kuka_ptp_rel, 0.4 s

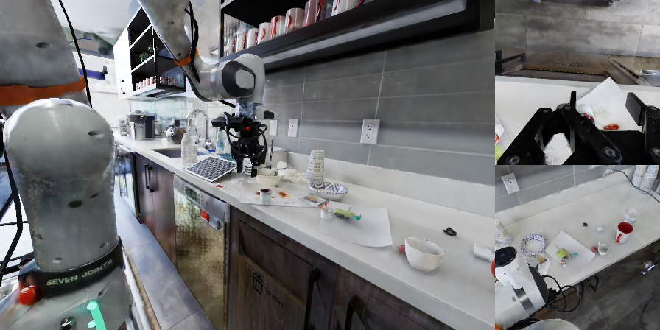R joints 3 -15 6 -145 2 130 2, 428 66 124, -1 0 -100, -7 100 0, 64. Camera 17 -424 289, 63 75 -21, 77 -64 3

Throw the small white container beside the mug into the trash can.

PTP_REL {A1 1.28, A2 3.97, A3 -2.77, A4 -3.21, A5 3.84, A6 16.47, A7 -11.16}
GRIP(64.5)
